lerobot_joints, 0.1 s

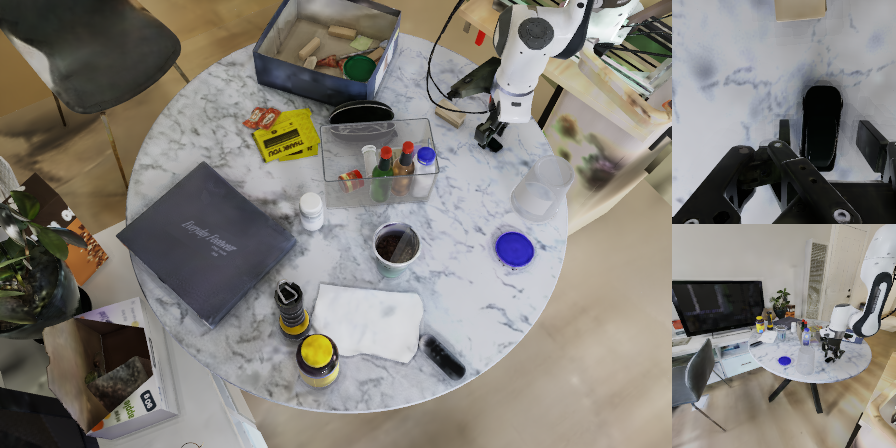R joints -8 29 4 -148 -45 178 -47, 389 38 19, 0 0 -100, -100 4 0, 56. Camera 1200 360 1094, -30 -33 -89, -74 67 0
{"j1.pos": -7.6, "j2.pos": 28.8, "j3.pos": 3.6, "j4.pos": -147.5, "j5.pos": -45.2, "j6.pos": 178.2, "j7.pos": -47.3, "grip.pos": 64}

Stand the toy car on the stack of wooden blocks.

{"j1.pos": -7.0, "j2.pos": 29.7, "j3.pos": 3.0, "j4.pos": -146.9, "j5.pos": -45.4, "j6.pos": 178.6, "j7.pos": -47.0, "grip.pos": 63}
